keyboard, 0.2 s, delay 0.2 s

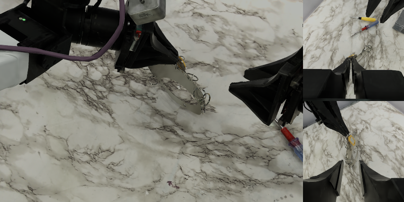R 142 537 258, -75 22 62, 66 24 71, 31. L 35 563 314, 96 28 -3, -1 -7 -100, 2. Camera 755, 0 92 38, 100 0 0

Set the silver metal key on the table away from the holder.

R> a4 r1 s3 i1 e1 L> a4 r2 s2 q5 j3 x2
